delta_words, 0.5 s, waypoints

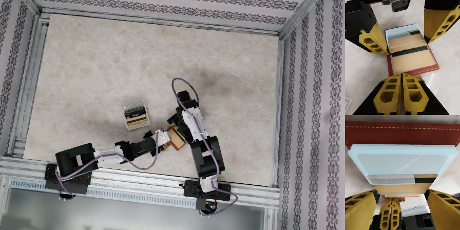R 31 1428 177, -18 94 -28, 68 -8 -73, 84. L -37 1436 155, 68 64 37, 48 0 -88, 0. Camera 1451, 0 98 18, 100 0 0

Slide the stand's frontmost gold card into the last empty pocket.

R right 6 up 2 away 7 tipaway 0 close 5 L left 3 down 6 near 1 tipnear 1 tipleft 2
